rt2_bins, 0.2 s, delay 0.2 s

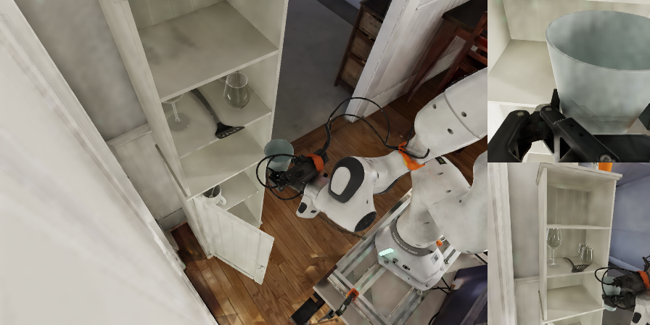R 414 189 567, 92 -5 -40, -4 -100 2, 73. Camera 79 605 1396, 41 -34 -85, -63 -77 0

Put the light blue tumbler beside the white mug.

0 129 127 113 127 128 129 159
